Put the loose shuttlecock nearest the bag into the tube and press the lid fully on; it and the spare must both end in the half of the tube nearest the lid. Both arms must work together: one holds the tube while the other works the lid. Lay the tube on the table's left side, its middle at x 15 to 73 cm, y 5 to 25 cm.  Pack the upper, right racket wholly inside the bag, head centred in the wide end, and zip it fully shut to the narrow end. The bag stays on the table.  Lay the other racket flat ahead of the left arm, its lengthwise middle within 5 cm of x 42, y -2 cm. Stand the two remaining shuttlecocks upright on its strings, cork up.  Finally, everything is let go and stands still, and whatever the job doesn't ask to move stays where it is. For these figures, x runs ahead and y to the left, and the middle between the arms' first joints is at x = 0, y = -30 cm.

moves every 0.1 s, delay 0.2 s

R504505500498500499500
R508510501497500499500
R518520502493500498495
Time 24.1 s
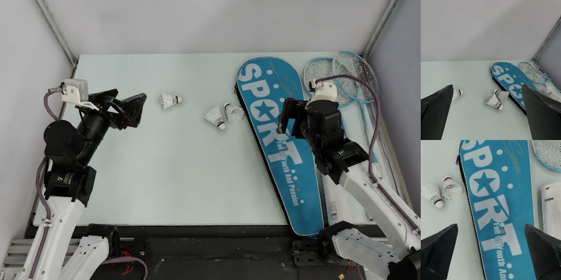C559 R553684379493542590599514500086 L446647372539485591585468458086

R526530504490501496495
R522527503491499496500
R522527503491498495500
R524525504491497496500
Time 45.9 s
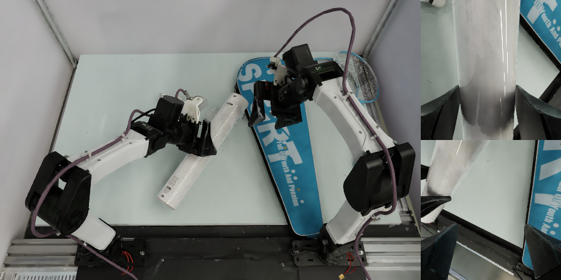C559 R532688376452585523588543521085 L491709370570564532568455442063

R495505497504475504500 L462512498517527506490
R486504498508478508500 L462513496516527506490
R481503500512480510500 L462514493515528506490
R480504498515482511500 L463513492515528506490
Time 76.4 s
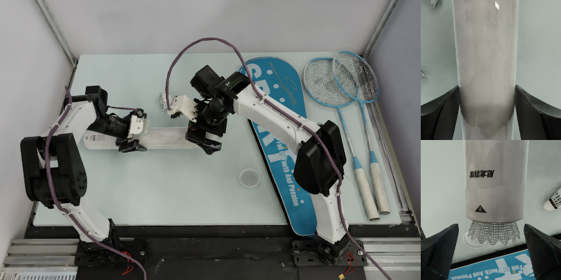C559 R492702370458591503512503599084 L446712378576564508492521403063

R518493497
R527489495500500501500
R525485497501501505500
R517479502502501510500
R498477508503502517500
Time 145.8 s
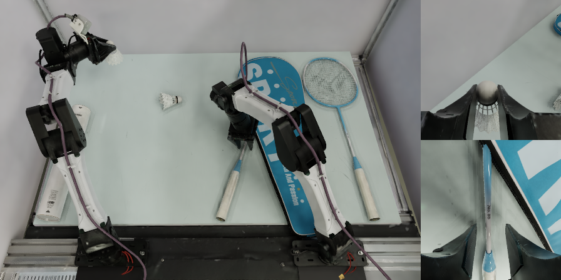C559 R523734385529595509592475470036 L412686456572509569569504428023

R475479484511502519505
R473475473512502520505
R473476475510502518500
R472480472508502515500
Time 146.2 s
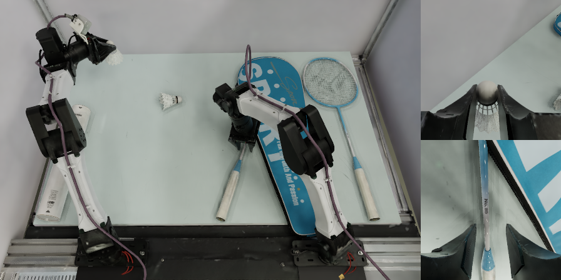C559 R523733381523596514593483469039 L412686456572509569569504428023

R475487470506502512500
R480493459503502509500
R482493464502502508500
R480489470502503508505
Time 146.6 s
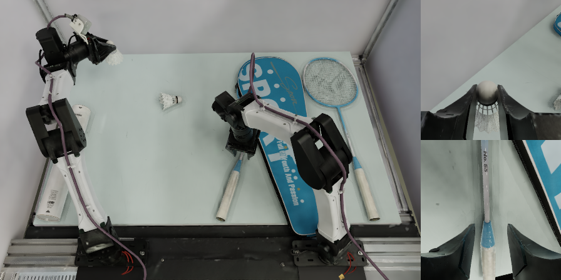C559 R519729372515597520595492468041 L412686456572509569569504428023

R481489475502504508505
R484492474501504507500
R486493473501503507500
R487492477501503507500
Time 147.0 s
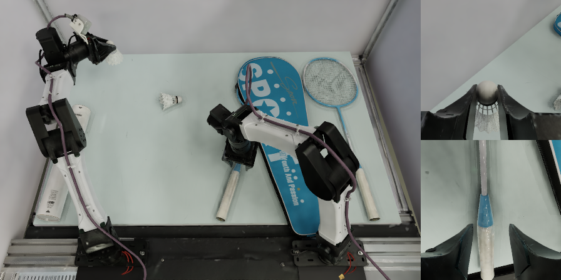C559 R516727363514597521595493469045 L412686456572509569569504428023

R488492482501503506500
R488493486501503506500
R489494486500502505500
R491495485500502505500
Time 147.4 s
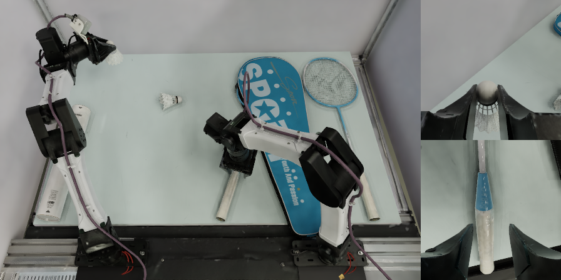C559 R514727357513597522595495468045 L412686456572509569569504428023

R491494485500502505500
R492493484500502505500
R492493487500502505500
R494494490500502504500
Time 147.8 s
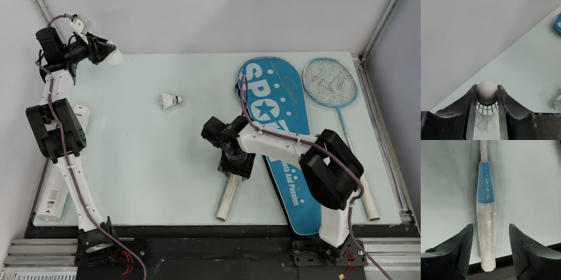C559 R513727354513597522595495468045 L412686456572509569569504428023

R496495492500502504500
R497495492499501504500
R497495493499501504500
R496495493500501504500
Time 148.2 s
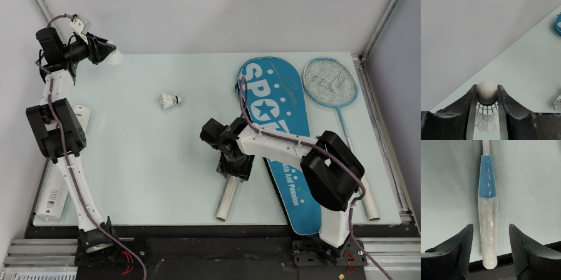C559 R512726353512597523594496467045 L412686456572509569569504428023

R496495494500501504500
R495497495499501503500
R496500497
R497501499
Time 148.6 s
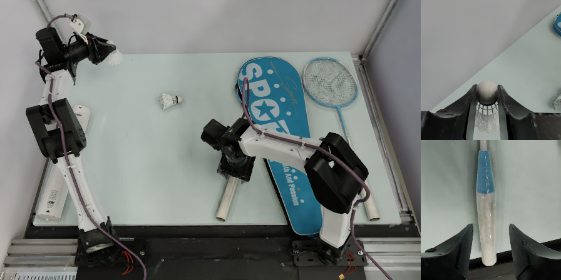C559 R512725352510597523594498467045 L412686456572509569569504428023

R498502500
hold
hold
hold
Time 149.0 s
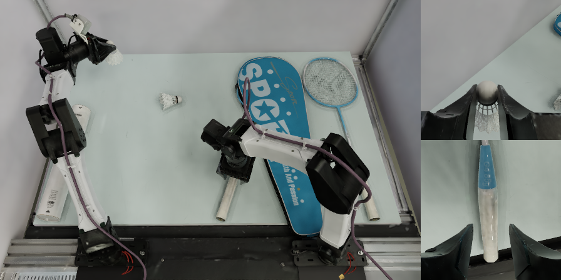C559 R512725351509597522594499466045 L412686456572509569569504428023

hold
hold
hold
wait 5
R499498501
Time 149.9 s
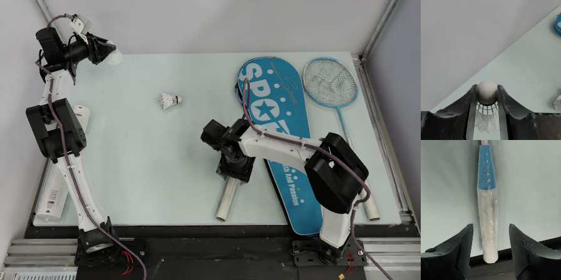C559 R512725351510597521594498466045 L412686456572509569569504428023

R499498501
R498501501
R496504500
R494511499
R491517497500499500500
R492520497
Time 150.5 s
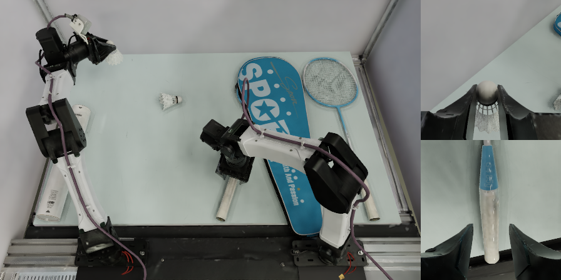C559 R511726352509597522594499466045 L412686456572509569569504428023

R495522497
R501520496
R506518495
R508512494
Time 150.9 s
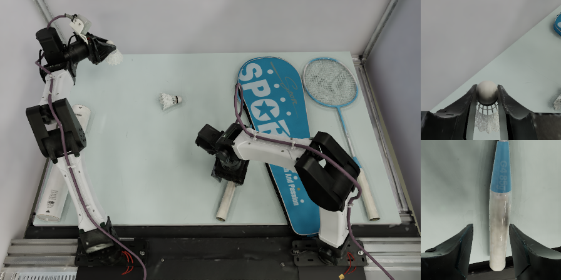C559 R508730351508597522595500468045 L412686456572509569569504428023

R509508493
R508505494
R507503495
R505501496500501500469
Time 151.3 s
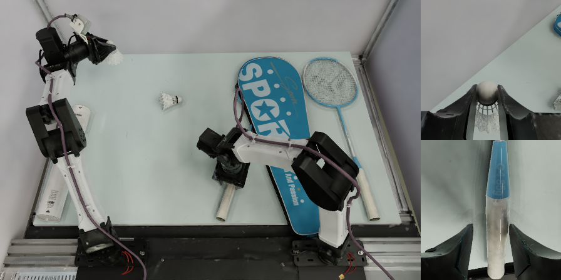C559 R509733350508597522595499468045 L412686456572509569569504428023

R505501497500501500469
R504500497500501500477
R503498498500500500489
R503498498500500499489
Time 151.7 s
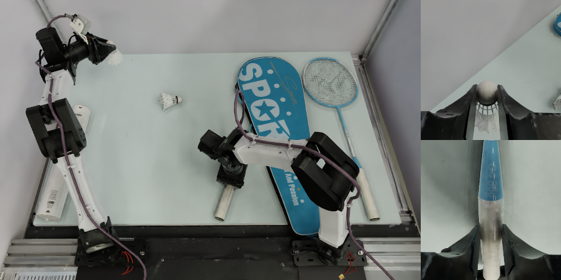C559 R509734350509597522594499467025 L412686456572509569569504428023

R502498498500500499489
R502498499
R502498499
R505498499
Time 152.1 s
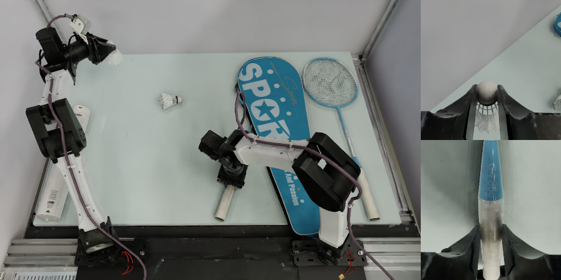C559 R510734350509597522594499467025 L412686456572509569569504428023

R507498500500498500490
R515498501501497500490
R520498503501495500490
R525498506501493501490
R527498509501492501490
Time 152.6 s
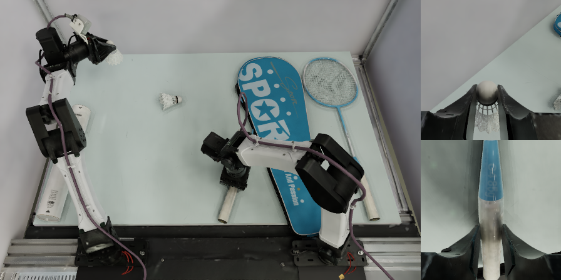C559 R513734348510597521595498468025 L412686456572509569569504428023

R527498509502491502490
R525498507502490502490
R523499505502489503490
R523500505502489503490
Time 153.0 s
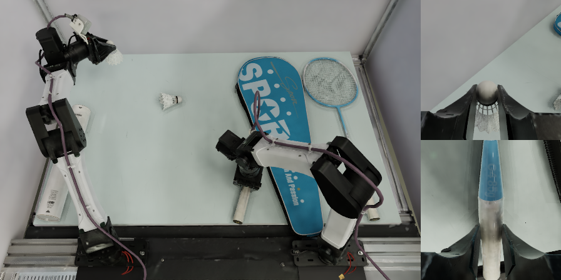C559 R523734348510597521596496472025 L412686456572509569569504428023

R522501505502489503490
R521501504501490502490
R515501504501491502490
R510501504501493502490
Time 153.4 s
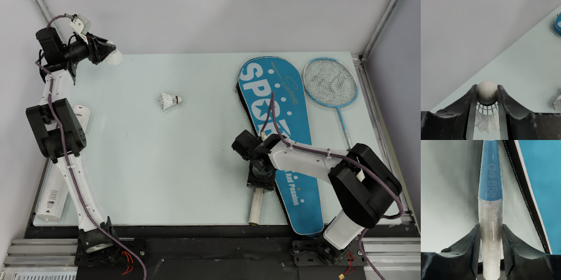C559 R532734346507597522598497480025 L412686456572509569569504428023

R504501505501494503490
R500501505501496503490
R497500506501496503490
R496501506501497502490
